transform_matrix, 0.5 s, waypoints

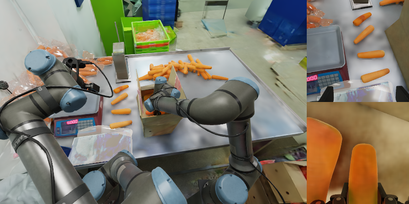R 485 33 36, -31 9 -95, -92 -29 28, 40. L 370 365 429, 48 1 -88, 0 -100 -1, 88. Camera -112 24 935, 64 3 -77, 3 -100 -1
right matrix: 0.247 -0.917 -0.313 0.485 -0.954 -0.286 0.086 0.033 -0.168 0.278 -0.946 0.036; gripper: 0.040
left matrix: 0.877 0.001 0.481 0.370 -0.003 -1.000 0.008 0.365 0.481 -0.008 -0.877 0.429; gripper: 0.088

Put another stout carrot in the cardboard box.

right matrix: 0.247 -0.917 -0.313 0.485 -0.954 -0.286 0.086 0.032 -0.168 0.277 -0.946 0.035; gripper: 0.055
